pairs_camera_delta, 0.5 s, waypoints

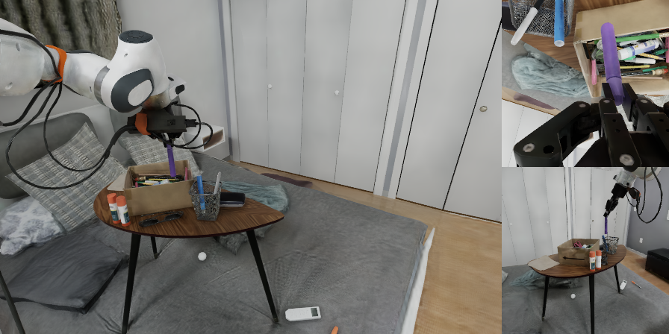R -249 -75 909, -1 59 81, -100 6 -6, 16. Camera 567, -2 -91 -41

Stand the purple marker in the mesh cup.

position x=+101 y=+19 z=+5 rotation rx=+0.1 ry=+0.1 rz=+1.0 grip=-16
